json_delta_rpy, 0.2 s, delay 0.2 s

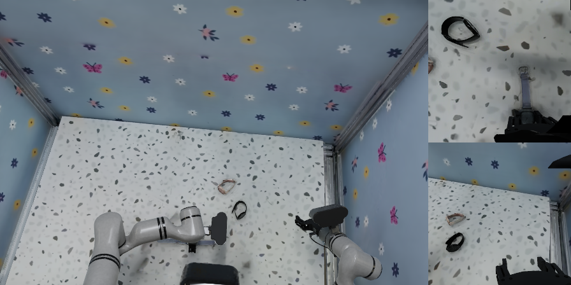R 336 -316 139, 54 17 -82, 27 -96 -1, 62. L 254 64 18, 0 2 -100, -100 0 0, 32. Camera 39 3 1305, 43 1 -90, 5 -100 2

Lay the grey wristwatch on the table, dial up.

{"left": {"position": {"x": 0.2, "y": 0.2, "z": 0.3}, "rotation": {"roll": -0.2, "pitch": -0.3, "yaw": -0.2}, "grip": 0.84}}
